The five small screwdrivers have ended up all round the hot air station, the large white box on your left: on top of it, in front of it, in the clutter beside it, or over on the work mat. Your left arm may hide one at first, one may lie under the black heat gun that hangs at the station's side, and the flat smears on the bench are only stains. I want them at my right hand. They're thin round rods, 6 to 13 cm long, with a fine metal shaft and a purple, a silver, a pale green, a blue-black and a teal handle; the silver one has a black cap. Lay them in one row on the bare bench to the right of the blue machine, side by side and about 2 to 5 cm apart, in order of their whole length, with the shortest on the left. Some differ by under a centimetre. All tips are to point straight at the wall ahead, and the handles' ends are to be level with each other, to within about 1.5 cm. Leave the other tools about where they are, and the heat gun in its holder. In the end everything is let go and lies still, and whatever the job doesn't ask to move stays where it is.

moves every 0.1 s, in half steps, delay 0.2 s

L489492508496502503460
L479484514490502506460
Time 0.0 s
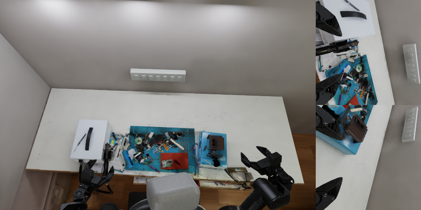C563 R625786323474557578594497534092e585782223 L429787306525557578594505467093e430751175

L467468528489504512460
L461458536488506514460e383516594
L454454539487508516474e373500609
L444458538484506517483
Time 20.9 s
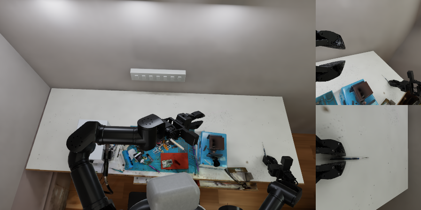C563 R674836323503569572600500496015e608772223 L558740349577551538480576438028e426700304

R500440500
R504402502502498496514
R504386502502498496514
R505376503502500496511
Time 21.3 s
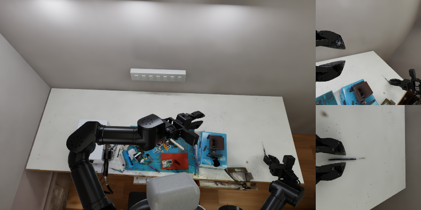C563 R674829323503569572600501495019e608771222 L558740349577551538480576438028e426700304

R505378503
R504424505
R503472504
hold
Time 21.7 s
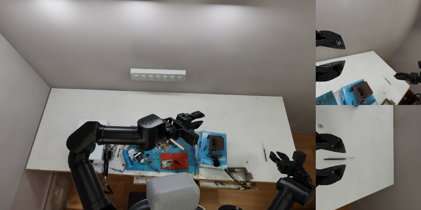C563 R674807323504569573600500495030e612768219 L558740349577551538480576438028e426700304

hold
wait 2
L481520506500500504500e490502497
L429576519497494519500e466510487
L353646531489488537500e437518474
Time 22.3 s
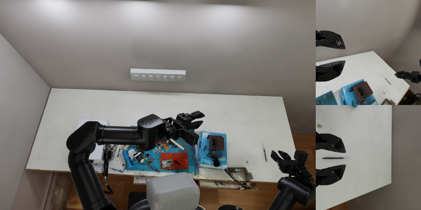C563 R674805323504569573600499496031e613768219 L558741349577551538480576438028e425700304

L280706522479482552500e411528458
L348640510485486533500e442520469
L323652479479484536500e434522458
L247694440467482550500e410528435
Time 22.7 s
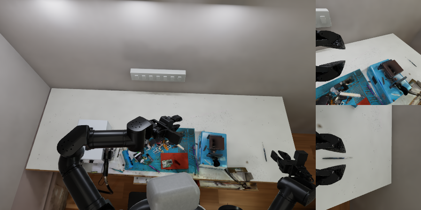C563 R674805323504569573600499496031e613768219 L528769354558572539467564431028e414704298

L302652450472482537500e430524448
L310636409469484533500e435524439
L272644358458484541500e423528414
L326614384465484529500e444522434
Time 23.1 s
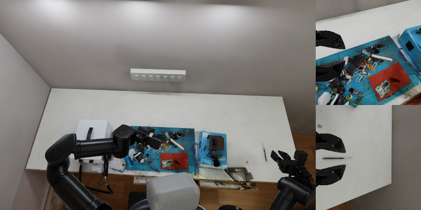C563 R674805323504569573600499496031e613768219 L489799345532590529460540418028e400708288

L367582374468486522500e456520438
L356576348465486524500e451520425
L364578329459482522500e456522420
L427540389476490512500e474514450
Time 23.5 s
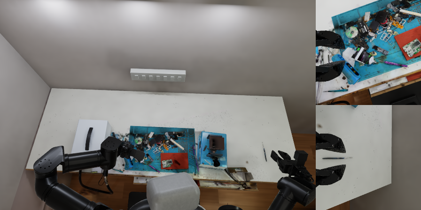C563 R674805323504569573600499496031e613768219 L453820319509599507464510407028e389712275

L473514457491496504500e491506479
L496504491
hold
hold
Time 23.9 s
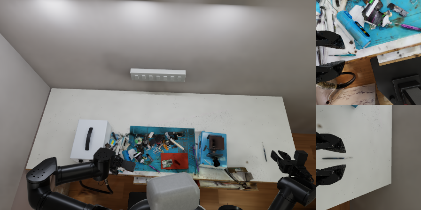C563 R674805323504569573600499496031e613768219 L439827301501600492470493405028e384715266

hold
L493516501
L486530502
L480536499499502502500
L480536499
L484530501
